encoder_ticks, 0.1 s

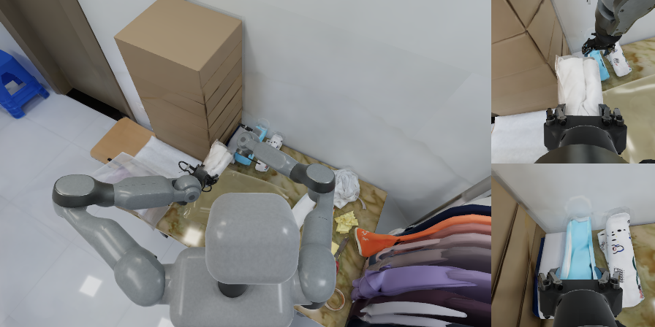R joints 15 74 -66 59 142 0 55, 733 -63 100, 54 -3 -84, -43 -87 -25, 76. L joints -40 -41 95 -119 -101 20 -45, 521 117 204, 69 -20 -70, -50 -83 -26, 65. Camera -103 -16 1359, 50 -2 -87, 0 -100 2
2215,2885,1293,2715,3668,2048,2678,76,1593,1580,3127,691,898,2281,1533,65

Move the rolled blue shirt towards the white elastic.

2188,2910,1285,2658,3661,2043,2645,77,1593,1580,3127,691,898,2281,1533,24
